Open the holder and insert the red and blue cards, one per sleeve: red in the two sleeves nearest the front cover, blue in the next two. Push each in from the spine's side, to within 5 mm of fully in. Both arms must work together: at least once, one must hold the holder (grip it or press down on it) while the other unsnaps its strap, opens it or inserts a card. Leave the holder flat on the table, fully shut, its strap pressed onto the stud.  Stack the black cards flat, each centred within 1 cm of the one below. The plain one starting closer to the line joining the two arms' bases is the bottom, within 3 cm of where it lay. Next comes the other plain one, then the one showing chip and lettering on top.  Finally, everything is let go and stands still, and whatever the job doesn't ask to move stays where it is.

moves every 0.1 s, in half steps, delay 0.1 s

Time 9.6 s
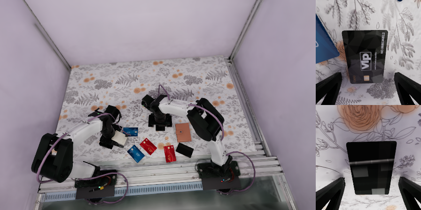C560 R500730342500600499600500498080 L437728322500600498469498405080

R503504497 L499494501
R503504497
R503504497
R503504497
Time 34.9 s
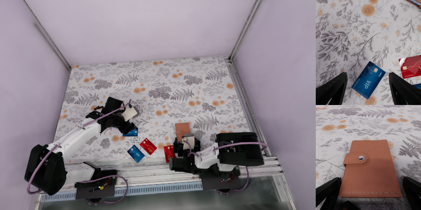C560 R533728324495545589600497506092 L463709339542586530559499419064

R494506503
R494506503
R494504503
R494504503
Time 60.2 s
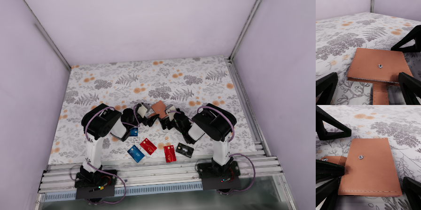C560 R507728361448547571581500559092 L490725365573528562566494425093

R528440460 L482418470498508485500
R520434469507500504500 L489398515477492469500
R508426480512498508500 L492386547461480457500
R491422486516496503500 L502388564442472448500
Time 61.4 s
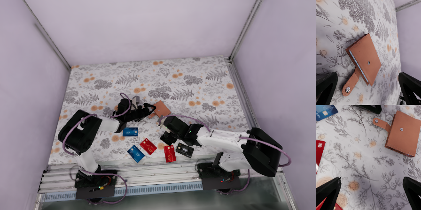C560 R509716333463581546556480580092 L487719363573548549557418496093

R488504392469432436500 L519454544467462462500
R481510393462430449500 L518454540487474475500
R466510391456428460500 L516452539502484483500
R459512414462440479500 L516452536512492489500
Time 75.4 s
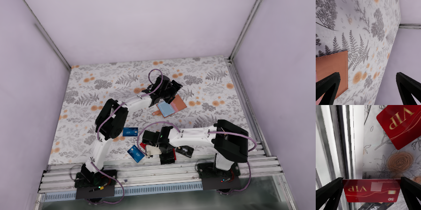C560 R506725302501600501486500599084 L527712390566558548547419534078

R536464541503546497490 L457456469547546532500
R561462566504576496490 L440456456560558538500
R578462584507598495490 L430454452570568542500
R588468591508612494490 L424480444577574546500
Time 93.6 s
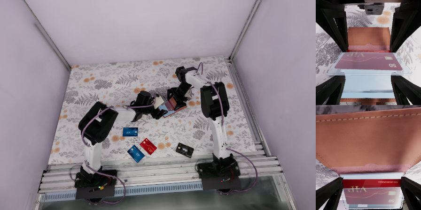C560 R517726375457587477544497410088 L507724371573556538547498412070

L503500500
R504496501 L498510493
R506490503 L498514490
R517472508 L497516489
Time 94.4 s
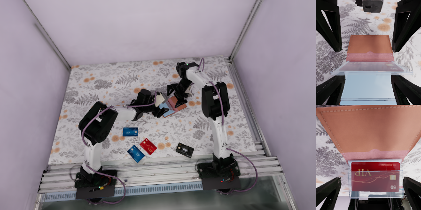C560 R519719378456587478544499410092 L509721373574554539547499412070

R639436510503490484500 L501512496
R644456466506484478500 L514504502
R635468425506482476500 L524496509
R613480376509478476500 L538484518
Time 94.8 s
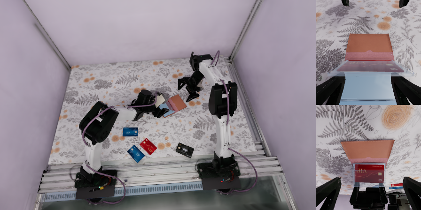C560 R536711380460589479545500411092 L509722373574555539547499412070

R595482362516478477500 L544478523
R550500373522478476500 L541486524
R516514396523480475500 L538494521496498504500
R458532421523482475500 L535508518493498505500
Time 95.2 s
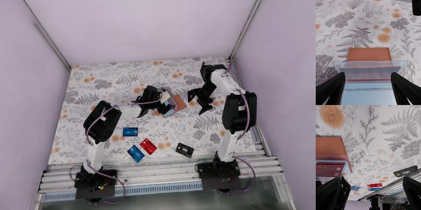C560 R547705356469593479553499415092 L517718377575553539546500411070

R409544431520482475500 L535514518493498505500
R379546436519488476500 L517514510493498505500
R373544441519496476500 L500512500494498503500
R377542445522502476500 L459508479
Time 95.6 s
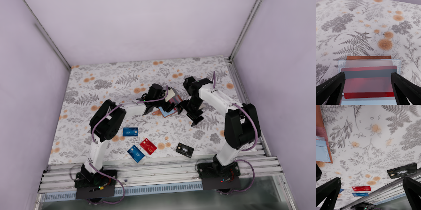C560 R531709340480596482567500425092 L522719380574554539547500411070

R377540445522506476500 L427502464
R377542445522508476500 L400498452
R376546447520508475500 L392462464504500496500
R378552456520510475500 L392446494508500494500
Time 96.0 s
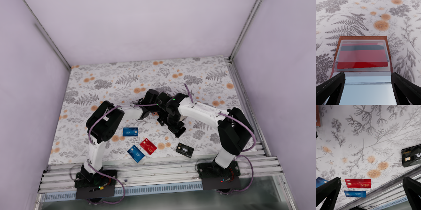C560 R509712326489599487573499432092 L514725372572559536547497412070

R378550462523510478500 L399450513508502494500
R413554480522512482500 L411450527510506492500
R443560497519512485500 L415454525508510494500
R480556517515514489500 L416458521506510497500
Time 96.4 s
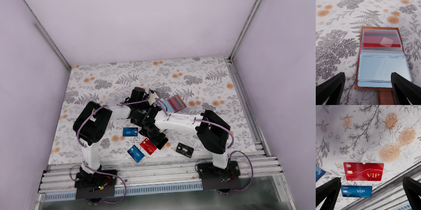C560 R490719315497600493576498435092 L498721376571558541551497414070

R496550526514512491500 L420462514503512497500
R500534530513510495500 L421462512503512497500
R504530525511508494500 L424458515503512497500
R510530522510508492500 L438454514504512496500
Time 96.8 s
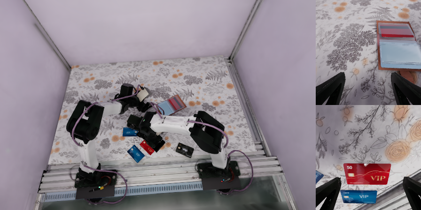C560 R487722315498600495574498433092 L484721381571558540551497414070

R512530522508508491500 L457448512507512495500
R514528521508508491500 L480452501507512495500
R515530519507506490500 L494458492505512494500
R515526516507506490500 L500460492505510494500
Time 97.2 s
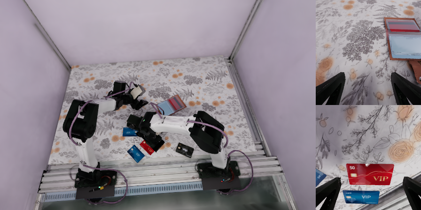C560 R487723316497600497573500432092 L477720384571558539550497414070

R512520511504504493500 L500458494505508494500
R507508507 L497458497505506494500
R503500503 L497458497505506494500
L497460500507506495500
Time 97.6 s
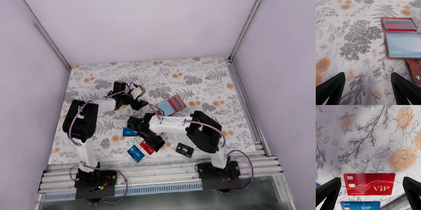C560 R488726317501600499572498431092 L477719383572558538549496413070

L499470501506504497500
L500488500
L500504497
L500512497
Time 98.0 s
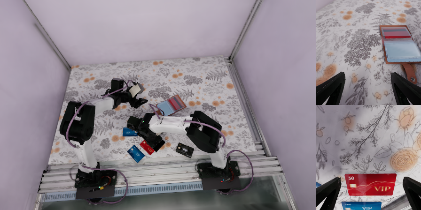C560 R488726317501600499572499431092 L477713383574555538547499412070

L499510499
L499510499
L499508499
L500508500
L499508499
L500508500
L499508499
L499508499
R497502500 L500508500
R494506500 L500508500
R494510500 L499508499
R496512499 L500508500
R496514499 L500508500
R497518500 L500508500
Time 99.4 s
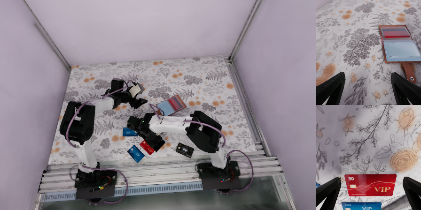C560 R488726317501600499572499431092 L477713383574555538546498411070

R496516499 L500506500
R496516499 L500506500
R496518499 L500506500
R497520500 L500504500
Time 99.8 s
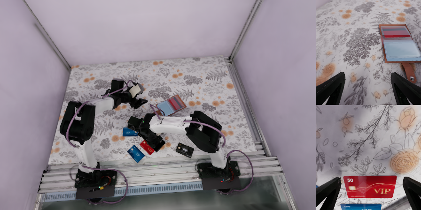C560 R488727317501600499572499431092 L477714383574555538546498411070

R496522499
R497524500
R497522500
R499520499
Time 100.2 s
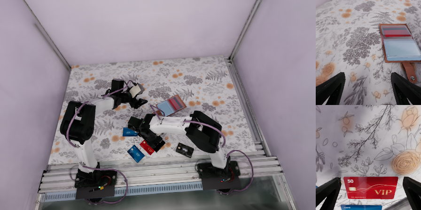C560 R488728318500600500572500431092 L477714383574555538547498412070

R499518499
R499518499
R499516499
R499510499
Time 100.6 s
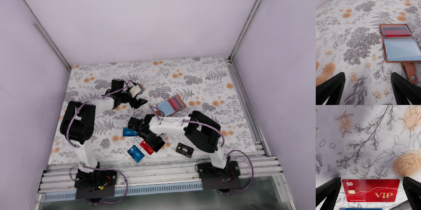C560 R488729318501600499572499431092 L477714383574555538547498412070

R499504499
R499504499
R499504499
R499504499
R499504499
R499504499
R499504499
R499504499
R499504499
hold
R499504499499500499477
R499506499500500500477
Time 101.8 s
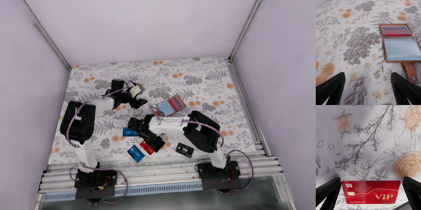C560 R488730318501600500572499431088 L477714383574555538547498412070

R500506497499500499485
R503506497499500499486
R504504496498500496486
R506500497498500496486
R504490496
R501482499
R501470499
R501460499
R501460499
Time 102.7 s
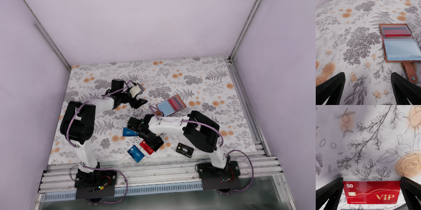C560 R488730318501600499572499431084 L477714383574555538547498412070

R500464500
R500470500
R497472500
R496472502
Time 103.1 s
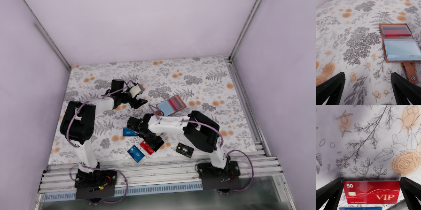C560 R488729317502600498572497431084 L477714383574555538547498412070

R496472502
R494474503
R497476503
R497482503
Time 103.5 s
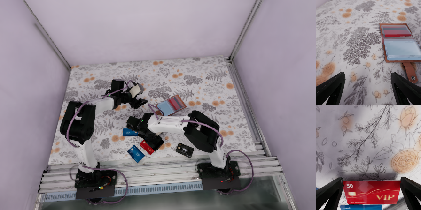C560 R488727317503600498572496431084 L477714383574555538547498412070

R497484503
R497486503
R497490503
R497496503
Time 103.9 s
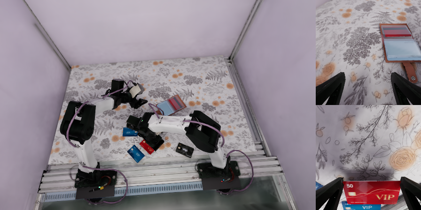C560 R488725317502600498572497431084 L477714383574556538547498412070

hold
R499504501
R499504501
R499504501
hold
R500504503
R500504503
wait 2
R502494504
R502486507
R520474534503506497490
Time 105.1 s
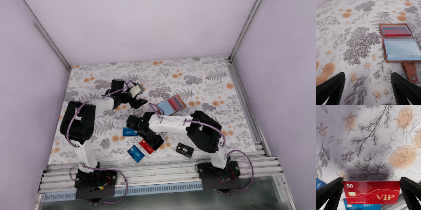C560 R487724318501600499572499431084 L477714383574556538547498412070

R543466560503510494490
R570464596505514491490
R586464616508514488490
R594462626509510487490 L512504489
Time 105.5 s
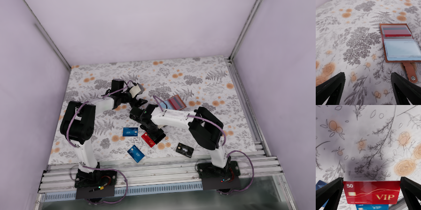C560 R492721328502600500565499424084 L477714383574556538547498412070

R595462630509508487490 L526508478
R598472630508508485490 L550514454
R601486630505508483490 L573514437
R604506627502508480490 L590508431506498500500
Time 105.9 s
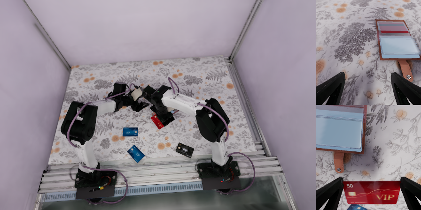C560 R505714351504600506555503417084 L481719377574558535546495411070

R605524625499506477490 L592494438511496497500
R596534611499504477490 L569488466515492495500
R588532602499504480490 L546488488515490492500
R560536568498500485490 L520488510514490494500
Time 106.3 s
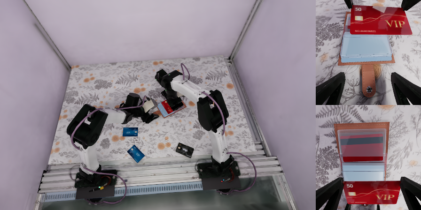C560 R520715373511599509546503412084 L495725363574560531543494410070

R539540543496498486490 L507490522513490495500
R516542512494494489490 L501492520508492497500
R503540500494492492490 L501498514504494498500
R500530497495492493490 L498502509
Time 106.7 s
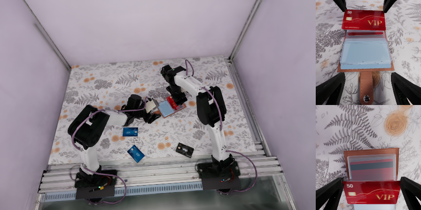C560 R526719380515598509543501410084 L497724364574556537546498411070

R500524497497492494490 L499504507
R501524496497492494490 L499504504
R501522496497492494490 L499504504
R501524496497492494490 L499506504
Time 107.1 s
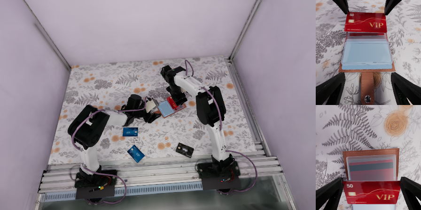C560 R526719380516598508544501410084 L497723365574556538547498412070

R503524494495492493490 L499506504
R501522493495494493490 L499504501
R501522490494496495490
R500514492
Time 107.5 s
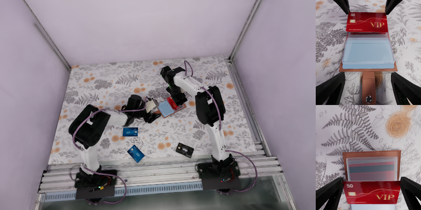C560 R526720381517598509545500411084 L496724365574556538547498412070

R500504494
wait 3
R497502500
R494506503500502503490
R493508502
R492510500
R493508499
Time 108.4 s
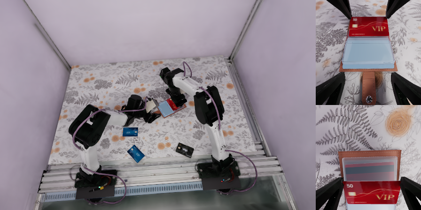C560 R526722380518598507547498412084 L496724365573556538547498412070

R494506497
R494506497
R496506496
R496504496
R497504497
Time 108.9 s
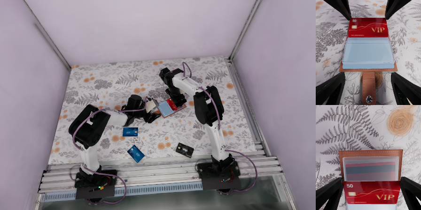C560 R526723380518598507547498412084 L496724365573556538547498412070

R496504499
R496502499
hold
hold
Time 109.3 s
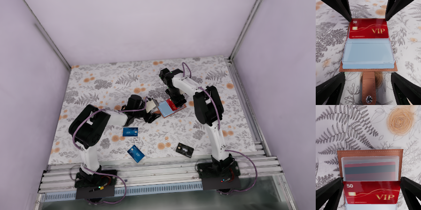C560 R526723380518598507547498412084 L496724365573556538547498412070

hold
hold
hold
hold
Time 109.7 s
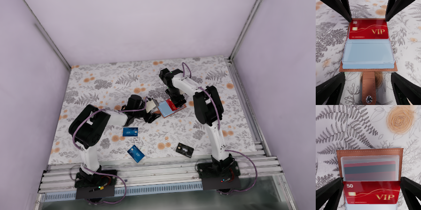C560 R525724379518598507546498411084 L496724365573556538547498412070

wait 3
R500498503
R497498503
R497498503
hold
R497498503
R499498504
R499498504
hold
hold
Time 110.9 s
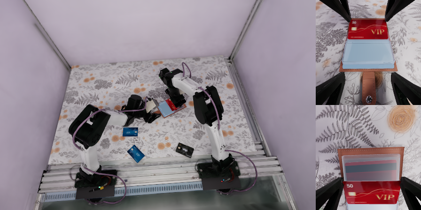C560 R525723380517598507546498411084 L496724365573556538547498412070

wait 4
R500502500
R500504500
R501506499
R501508499
R503510497
R503512497
